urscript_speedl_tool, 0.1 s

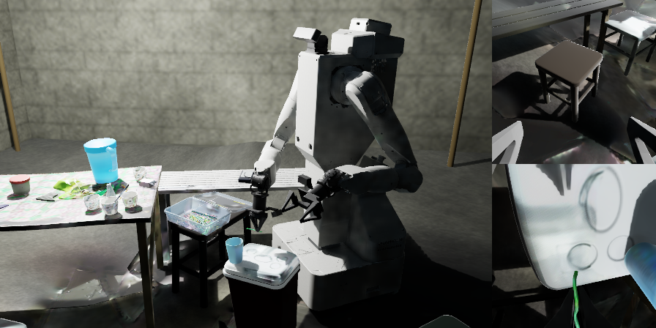R 50 892 1636, -6 98 -19, -59 -18 -78, 4. L 161 669 1330, -75 38 -54, -59 0 81, 89. Camera 1347, 0 34 94, 100 0 0

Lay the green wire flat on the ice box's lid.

speedl(in_tool([0.111, 0.059, 0.071, 0.02, 0.04, 0.05]), a=5) # right
rq_move(249) # right
speedl(in_tool([0.000, 0.000, 0.000, 0.00, 0.00, 0.00]), a=5) # left
rq_move(3) # left
